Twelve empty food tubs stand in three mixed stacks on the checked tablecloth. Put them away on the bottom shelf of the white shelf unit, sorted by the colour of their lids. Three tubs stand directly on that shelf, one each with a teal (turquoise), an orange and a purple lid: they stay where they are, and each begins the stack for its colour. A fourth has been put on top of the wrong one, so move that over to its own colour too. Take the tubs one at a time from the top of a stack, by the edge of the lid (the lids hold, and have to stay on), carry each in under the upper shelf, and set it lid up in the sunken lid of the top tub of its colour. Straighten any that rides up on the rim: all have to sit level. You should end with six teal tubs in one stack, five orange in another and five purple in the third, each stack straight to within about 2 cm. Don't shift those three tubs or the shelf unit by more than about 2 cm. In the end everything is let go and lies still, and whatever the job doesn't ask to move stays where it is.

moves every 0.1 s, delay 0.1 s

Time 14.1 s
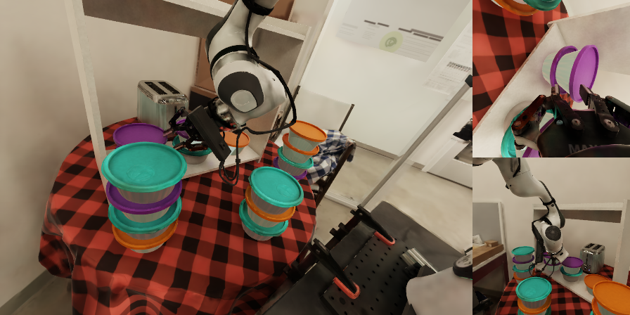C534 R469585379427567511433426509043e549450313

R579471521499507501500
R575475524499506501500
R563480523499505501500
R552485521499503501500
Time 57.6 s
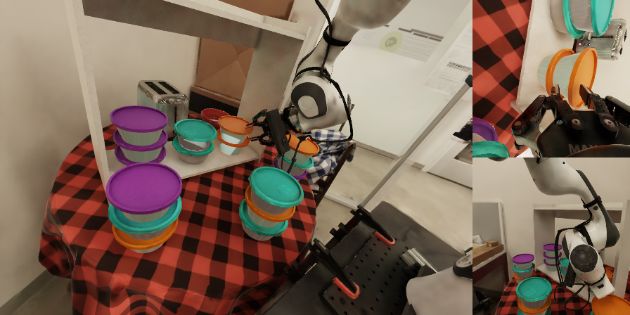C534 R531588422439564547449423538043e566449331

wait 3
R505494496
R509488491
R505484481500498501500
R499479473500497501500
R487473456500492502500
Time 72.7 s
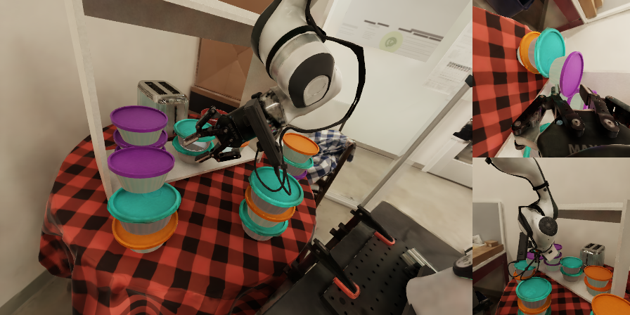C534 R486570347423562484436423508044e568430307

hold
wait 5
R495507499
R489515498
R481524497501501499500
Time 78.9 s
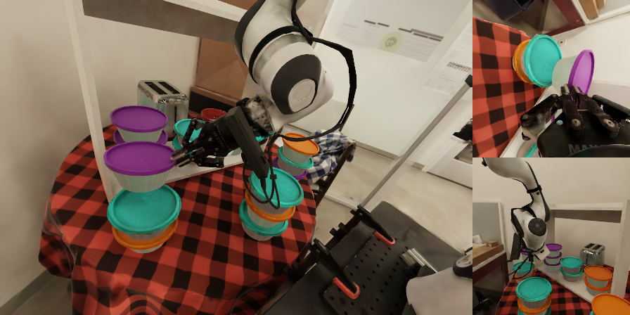C534 R479573339424563485436424508010e564431305

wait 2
R499500501
R501489503
R503478506501501500490
R508457510503503500490
R514438512504505500490
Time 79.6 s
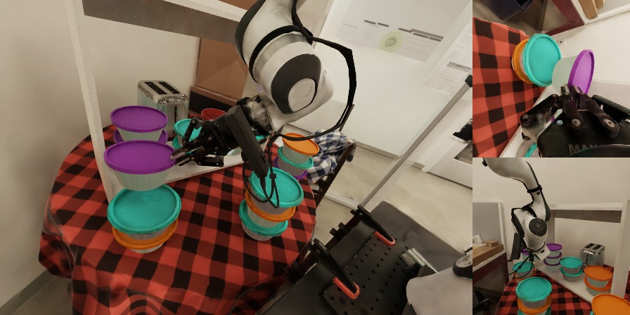C534 R478571341423562486436423508010e565430304

R517432515506507500490
R520433516506507500490
R515448519506507500490
R509463523505506499490
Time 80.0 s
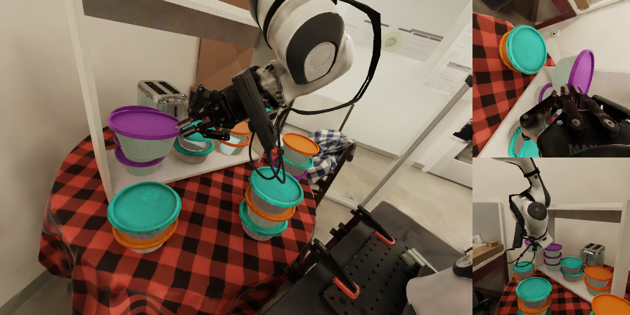C534 R479555347421561494439422509010e574424300

R495482532505506498490
R483495541505507498490
R474503547506507498490
R468510549506507498490
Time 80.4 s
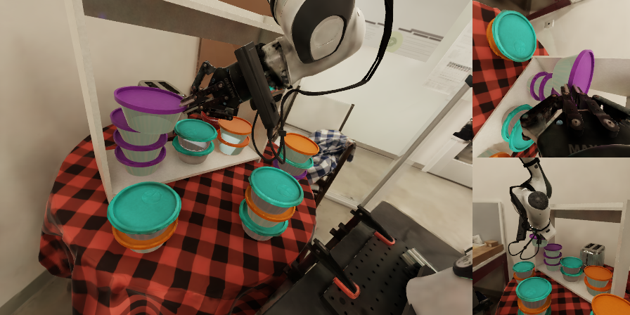C534 R478547356420560501440420509010e577422298

R468514546505507498490
R469516542504507498490
R473514538504506498490
R476512534503505498490
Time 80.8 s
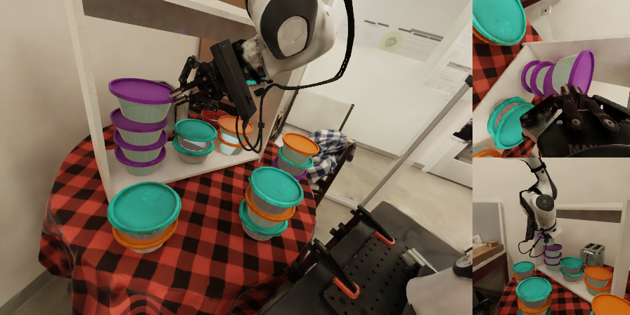C534 R469549367420560507441420509010e570427303

R480510529503504498490
R483510526502504498490
R489513518502504498490
R494516513501503498490
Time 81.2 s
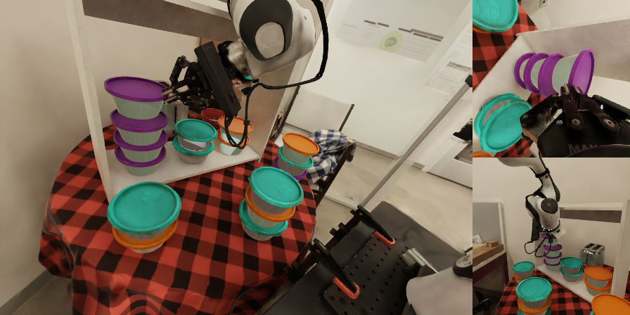C534 R463551374420560510441420508010e564432306

R499517508501503498490
R501516506501502498490
R502513505502502499490
R502511504502502499490
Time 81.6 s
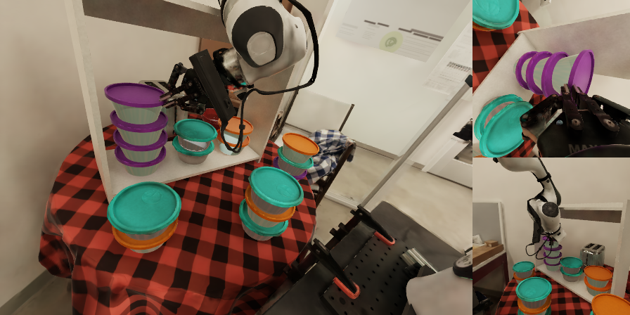C534 R462556375421561510440421510010e561435307

R501507504503501499490
R501504504503501499490
R500501505503500500490
R500501504503500500490
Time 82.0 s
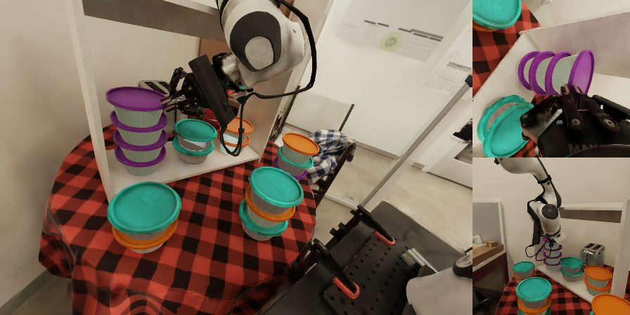C534 R462558375422561511440421511010e560435308

R501501504503500499490
R501501504503500499490
R501501504503501499533
R501501503502501499533
R501501502501501499533
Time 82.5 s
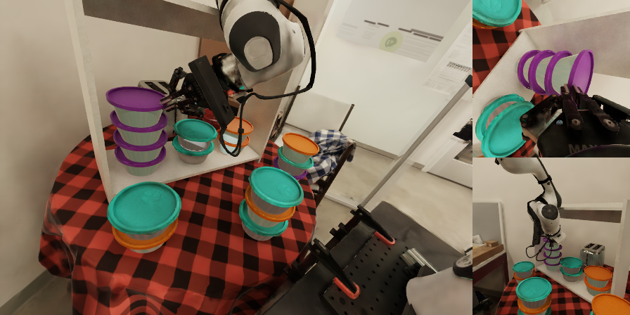C534 R462558376421561512440420509016e560436308

R502502501500500499523
R502503499500500499514
R502503498
R502503498
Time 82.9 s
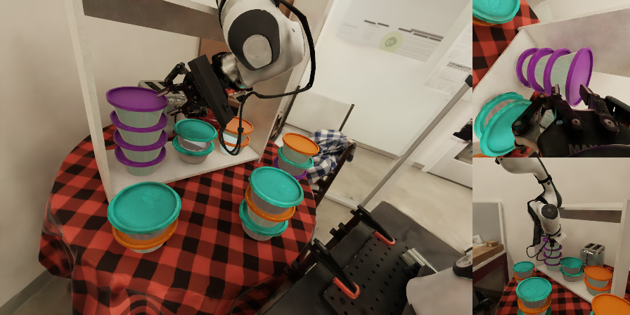C534 R462557376422561513440421509044e560436308

R501502498
R500501498
hold
hold
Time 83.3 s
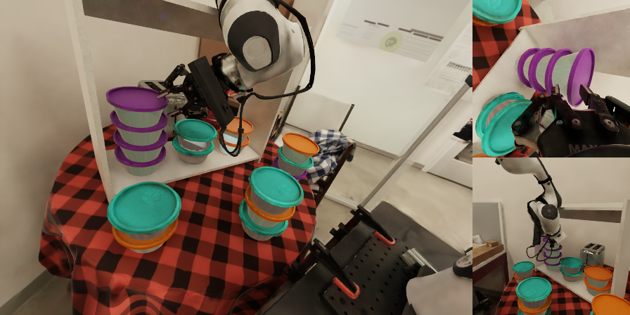C534 R462558376422561513439421509044e560436308

hold
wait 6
R509494498
R518488497
R535486493500498500500
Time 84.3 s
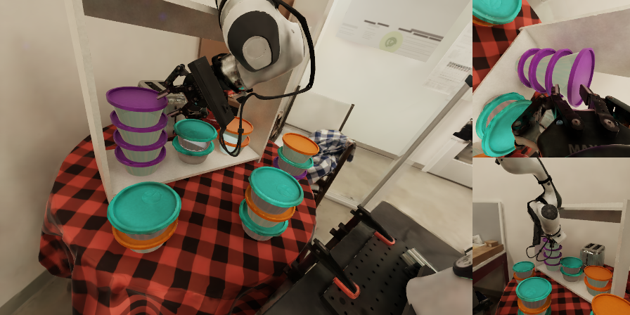C534 R463558376422561513440421509044e561435308

R551484488
R569490481500494500500
R581496475499492500500
R588502471499489501500
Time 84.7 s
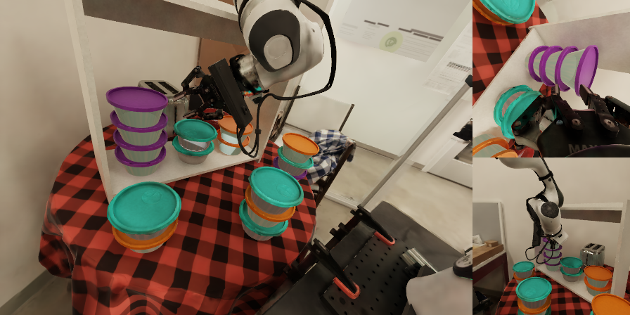C534 R475557376423563513438422508044e567431307

R591506469498488501500
R591507467498488501500
R589506466498487501500
R587504466498487501500
